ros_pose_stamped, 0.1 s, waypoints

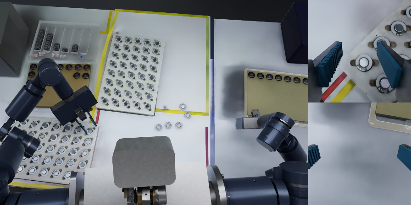R 308 -429 56, 29 0 -96, -2 -100 0, 91. L 330 230 63, -47 -33 -82, -57 82 0, 41. Camera -47 -12 1155, 40 -2 -92, -6 -100 0
right_pose: {position: {x: 0.3076, y: -0.4291, z: 0.0559}, orientation: {x: -0.989, y: 0.008, z: -0.147, w: 0.001}}
right_gripper: {position: 0.0915}
left_pose: {position: {x: 0.3303, y: 0.2305, z: 0.0631}, orientation: {x: 0.283, y: -0.912, z: 0.090, w: 0.285}}
left_gripper: {position: 0.0410}

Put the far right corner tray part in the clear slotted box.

right_pose: {position: {x: 0.3071, y: -0.4306, z: 0.0548}, orientation: {x: -0.989, y: 0.009, z: -0.147, w: 0.001}}
left_pose: {position: {x: 0.3303, y: 0.2332, z: 0.0523}, orientation: {x: 0.288, y: -0.911, z: 0.087, w: 0.282}}
left_gripper: {position: 0.0400}
